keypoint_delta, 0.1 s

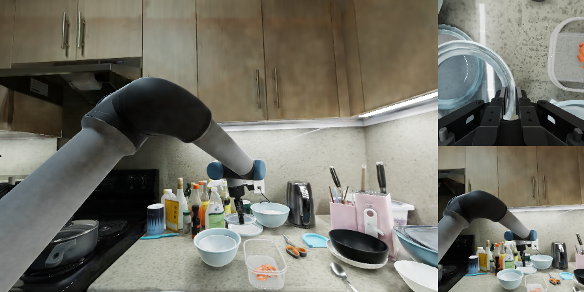R 95 283 750, 14 99 1, -4 2 -100, 12. Camera 398, 0 -7 100, 100 3 0

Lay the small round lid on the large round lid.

R508521519497500484498499508
